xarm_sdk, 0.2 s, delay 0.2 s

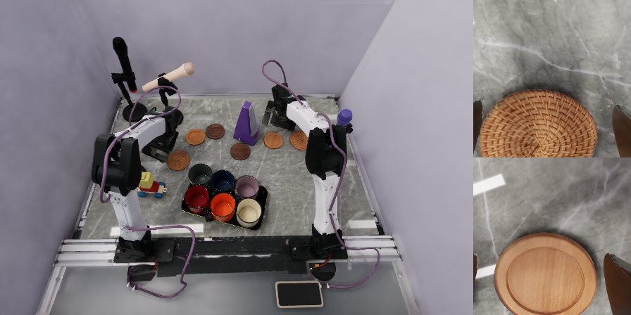R 520 -209 62, 49 -13 -86, -31 -95 -4, 88. L 390 283 49, 14 48 -87, 97 -23 3, 89. Camera -124 7 858, 51 -3 -86, -2 -100 2
right.set_servo_cartesian([519.6, -208.8, 61.8, -177.5, -30.1, -19.5])
right.set_gripper_position(844)
left.set_servo_cartesian([389.8, 283.4, 48.6, 177.9, -29.7, 77.8])
left.set_gripper_position(850)

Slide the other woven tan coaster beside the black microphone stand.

right.set_servo_cartesian([519.3, -208.7, 57.0, -177.8, -29.5, -19.3])
right.set_gripper_position(850)
left.set_servo_cartesian([381.7, 289.1, 37.9, 181.3, -29.4, 78.9])
